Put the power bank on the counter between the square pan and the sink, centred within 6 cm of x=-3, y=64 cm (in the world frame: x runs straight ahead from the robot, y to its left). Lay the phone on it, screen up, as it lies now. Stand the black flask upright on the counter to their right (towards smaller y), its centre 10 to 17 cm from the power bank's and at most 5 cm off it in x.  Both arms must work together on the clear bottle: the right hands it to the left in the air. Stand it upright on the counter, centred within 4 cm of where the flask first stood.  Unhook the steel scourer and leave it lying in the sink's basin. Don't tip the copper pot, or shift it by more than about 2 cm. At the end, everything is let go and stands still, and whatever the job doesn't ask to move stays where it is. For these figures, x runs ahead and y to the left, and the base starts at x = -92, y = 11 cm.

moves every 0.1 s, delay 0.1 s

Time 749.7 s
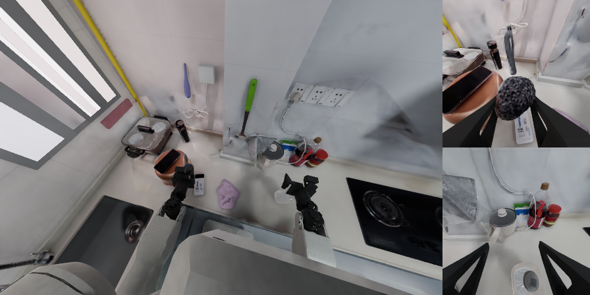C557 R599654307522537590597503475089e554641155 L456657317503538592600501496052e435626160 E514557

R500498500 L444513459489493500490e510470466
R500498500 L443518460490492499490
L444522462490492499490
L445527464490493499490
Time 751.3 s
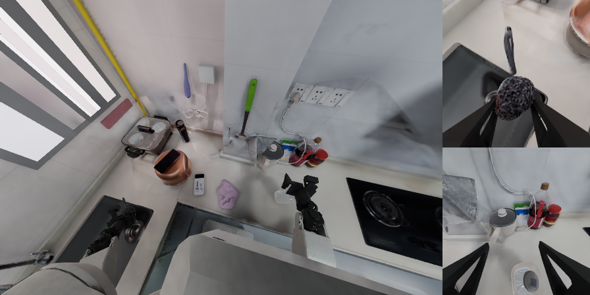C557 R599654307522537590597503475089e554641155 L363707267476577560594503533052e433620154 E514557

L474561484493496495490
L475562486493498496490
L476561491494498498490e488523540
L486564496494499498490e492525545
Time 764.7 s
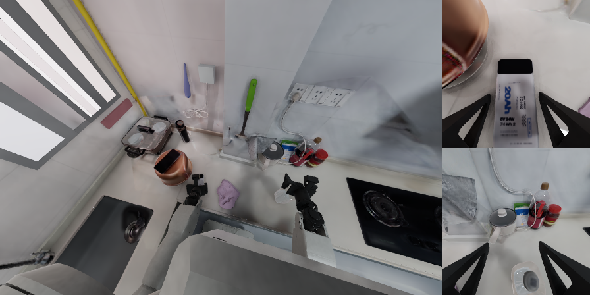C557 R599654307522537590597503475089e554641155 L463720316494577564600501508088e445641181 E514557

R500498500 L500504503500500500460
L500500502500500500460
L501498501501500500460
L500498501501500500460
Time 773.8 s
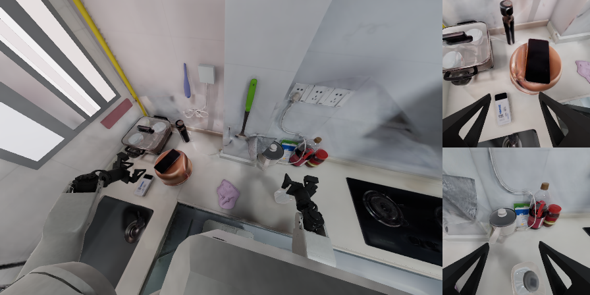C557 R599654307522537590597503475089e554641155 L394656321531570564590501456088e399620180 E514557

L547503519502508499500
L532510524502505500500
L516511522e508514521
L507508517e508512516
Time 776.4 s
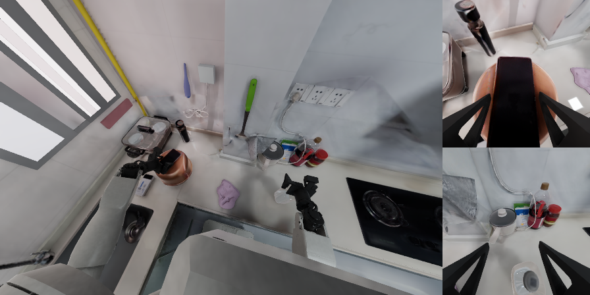C557 R599654307522537590597503475089e554641155 L420672339540568561584500445088e404631197 E514557

L501500503500500500460
L501500500499500500460
L501498500500501500460
L501499500500501500460
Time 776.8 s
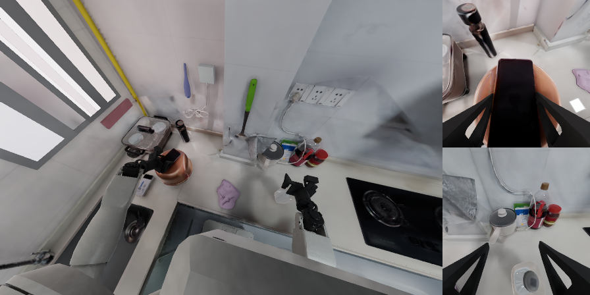C557 R599654307522537590597503475089e554641155 L420672341540568562584501445077e405632198 E514557

L500492497
L498486494
L495479484
R501498500 L489473478
L491476479
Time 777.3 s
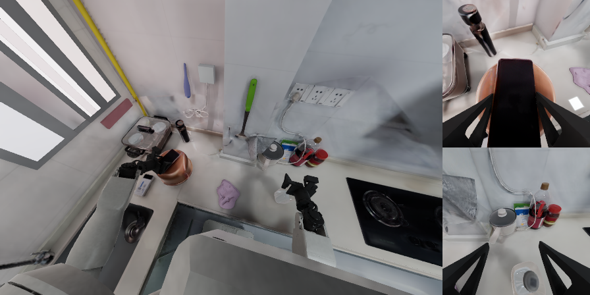C557 R599654307522537590597503475089e554641155 L419668337539568561584501445077e404630195 E514557

L495483483
L499491491
L502492498
L501493502
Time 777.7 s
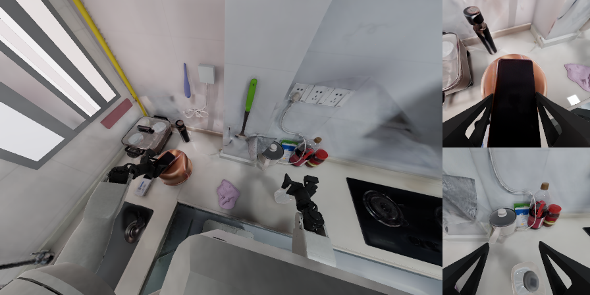C557 R599654307522537590597503475089e554641155 L416665330539569560583501445077e402627189 E514557

L500493502
L500493502
L500494502
L501496501
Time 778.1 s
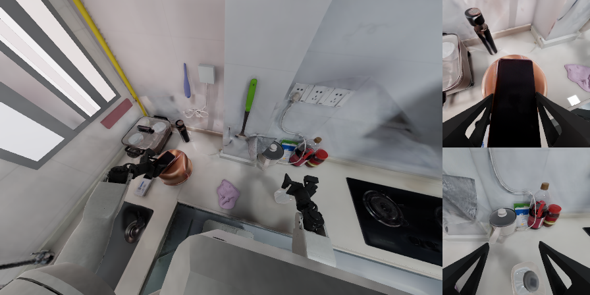C557 R599654307522537590597503475089e554641155 L416664331539569561583501445077e402627189 E514557

L501497501
L501497500
L500498500
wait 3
L491499497499497500490
L482499495499495500490
L465501489500491500490
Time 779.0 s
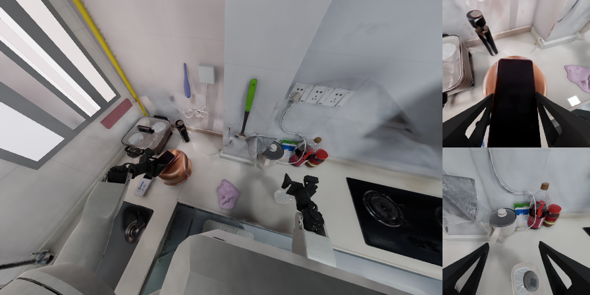C557 R599654307522537590597503475089e554641155 L415663331539568562584501446077e403627189 E514557

L455503484499489500490
L441506479499486500490
L435508477499484500490
L434518478499484500490
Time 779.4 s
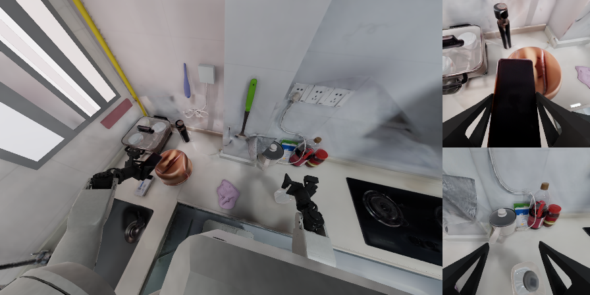C557 R599654307522537590597503475089e554641155 L395663326529568568592501460077e405626184 E514557

L439528478499485500490
L452545483499489500490e516509502
L462556487499492499490e516512509
L477563495500495499490
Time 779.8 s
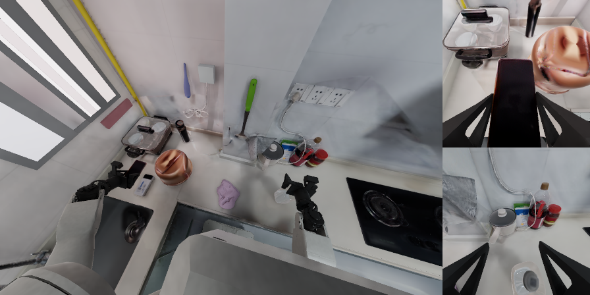C557 R599654307522537590597503475089e554641155 L370678317515568571598502478077e410629182 E514557

L488566498
L495561500
L496554501
L495541502
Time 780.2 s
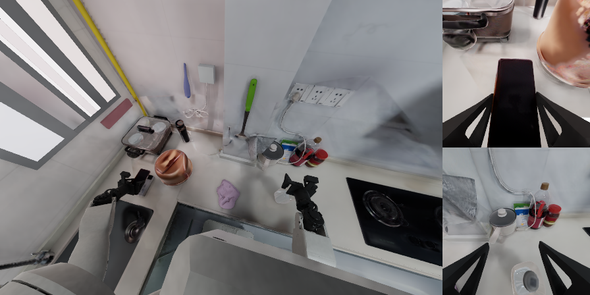C557 R599654307522537590597503475089e554641155 L368704316515568571598500479077e414633188 E514557

L497532502
L498519503e496500510
L497512502e495498507
L497503502
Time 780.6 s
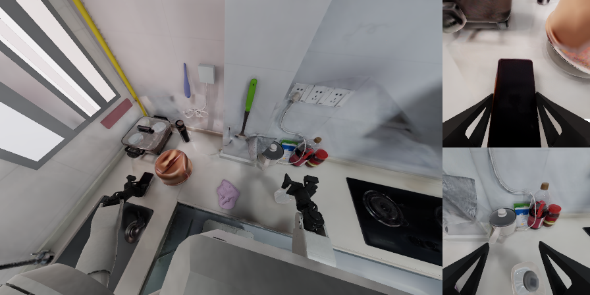C557 R599654307522537590597503475089e554641155 L368714316515568571598500480077e415636192 E514557

L496499501
L498498501
L498498501
L498498501
L499498500
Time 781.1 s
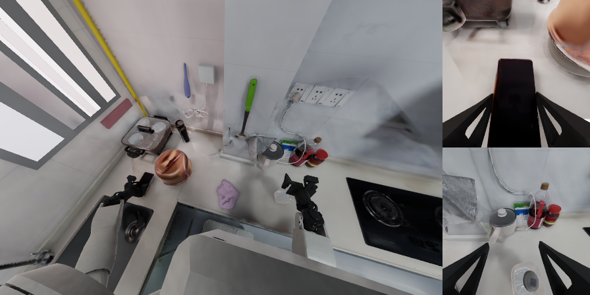C557 R599654307522537590597503475089e554641155 L367715316515568571598500480077e414635193 E514557

hold
hold
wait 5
L500498500500500500514
L500498500500500500514
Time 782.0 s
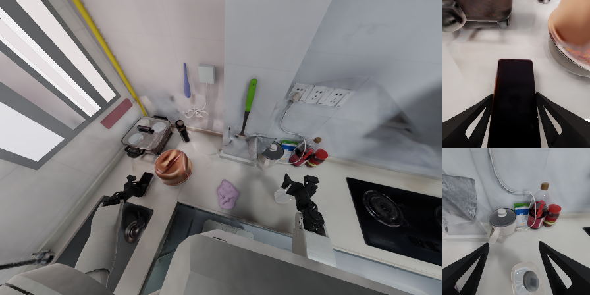C557 R599654307522537590597503475089e554641155 L367715316514568571598501480077e414635193 E514557

L500498500500500500513
hold
hold
hold
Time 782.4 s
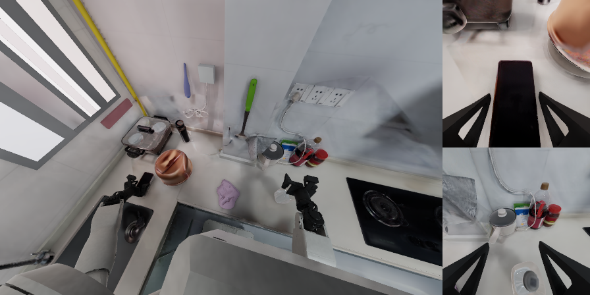C557 R599654307522537590597503475089e554641155 L367714317515568572598501479088e414635193 E514557

hold
L500490499
L500481498
L501463501
L501453499500501500500
L506442513504505499500
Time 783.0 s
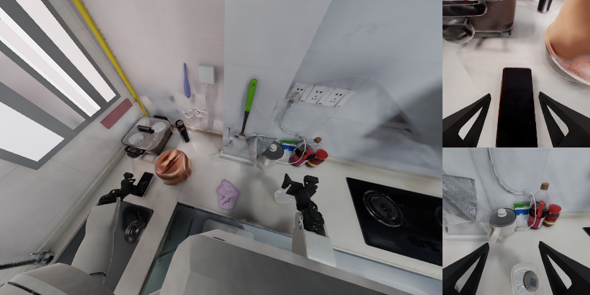C557 R599654307522537590597503475089e554641155 L367702318514568572598501480088e412633191 E514557

L509439526506508498500
L510439537507510498500
L512437545509510498500
L515444551509510498500
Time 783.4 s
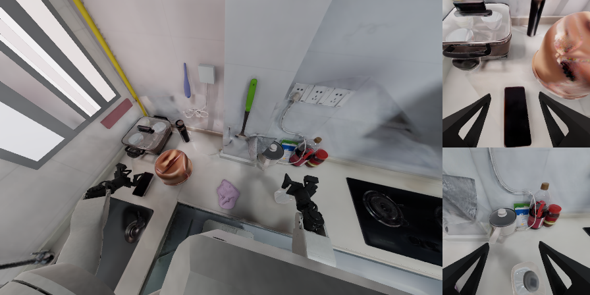C557 R599654307522537590597503475089e554641155 L370683327523562575596500471088e407631191 E514557

L520452555508511497500e476494537
L526465561508512497500e477496547
L528475564508513498500
L528488563507511498500
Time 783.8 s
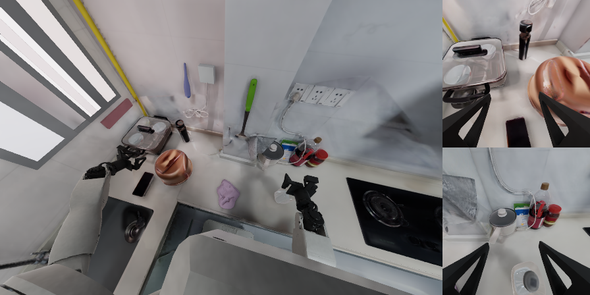C557 R599654307522537590597503475089e554641155 L378667348537552577590500457088e399630205 E514557

L518494542504506498500
L517499538503505498500
L512501526502505499500
L519506533502506498500
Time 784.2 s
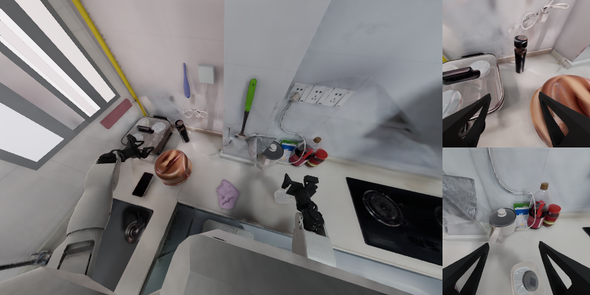C557 R599654308522537590597503475089e554641155 L387669366546547575585500448088e398631223 E514557

L515497530503505498500
L516499537503505498500
L516499531503505499500
L517504534502505498500
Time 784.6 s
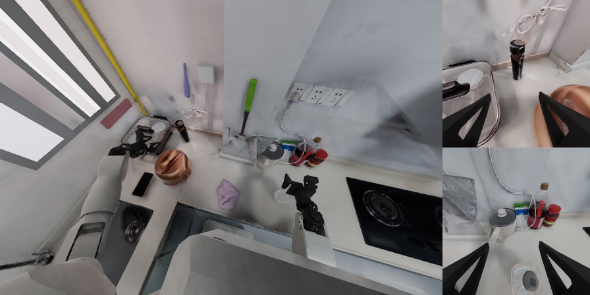C557 R599654307522537590597503475089e554641155 L393669377552543574582500442088e400632234 E514557

L516500530503505498500
L517502534503504498500
L516499531503504499500
L520504534501504499500e510493538
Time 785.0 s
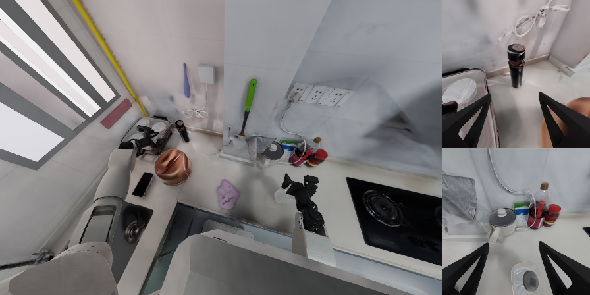C557 R599654307522537590597503475089e554641155 L400673390558539572578500437088e404631249 E514557

L524506536501503499500
L516502526
L510497518
L510502512
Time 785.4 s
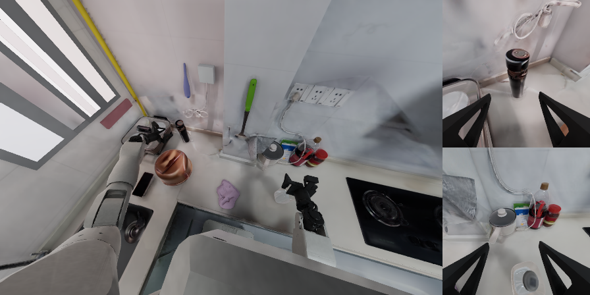C557 R599654307522537590597503475089e554641155 L407673401560537571576501435088e407630260 E514557

L507506507
L505502503
L502500500
hold
